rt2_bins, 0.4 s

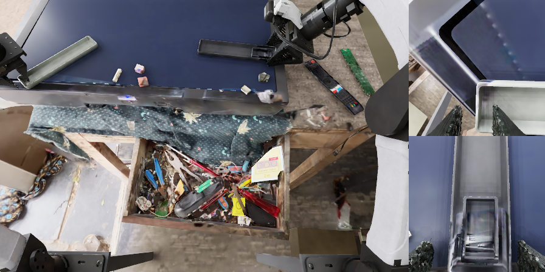R 494 -163 127, 6 60 -80, 99 -12 -1, 68. L 395 435 132, 9 12 -99, 73 -68 -1, 27. Camera 53 2 552, 43 0 -90, 1 -100 0

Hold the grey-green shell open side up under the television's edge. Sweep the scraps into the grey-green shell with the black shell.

0 127 128 127 128 128 128 71 128 128 128 128 128 128 185
